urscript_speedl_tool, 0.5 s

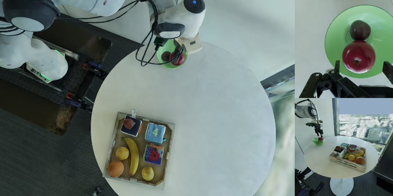R 147 864 400, 0 100 -2, 39 2 92, 82. Camera 977, 0 98 21, 100 0 0

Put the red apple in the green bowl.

speedl(in_tool([0.000, 0.000, 0.003, 0.00, 0.00, 0.00]), a=5)
rq_move(20)
